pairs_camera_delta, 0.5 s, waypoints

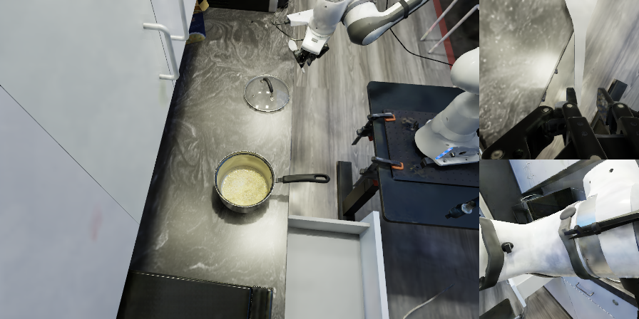R 252 -370 1226, -6 30 95, 95 -28 15, 27. Camera 939, 1 -45 -89

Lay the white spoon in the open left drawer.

position x=-5 y=+12 z=+27 rotation rx=+0.0 ry=+0.1 rz=+0.2 grip=+1
